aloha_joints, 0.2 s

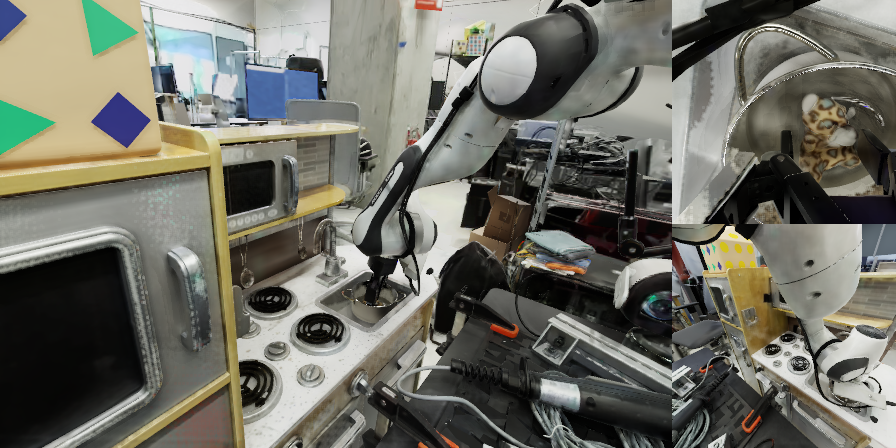R joints -21 76 -1 -78 14 162 -52, 637 -264 -31, 14 0 -99, -31 95 -5, 52. Camera 215 401 495, 61 -71 -36, -75 -66 5
[-0.370, 1.332, -0.025, -1.355, 0.237, 2.823, -0.915, 0.59]

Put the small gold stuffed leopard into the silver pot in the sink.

[-0.368, 1.296, -0.026, -1.393, 0.237, 2.823, -0.914, 0.59]
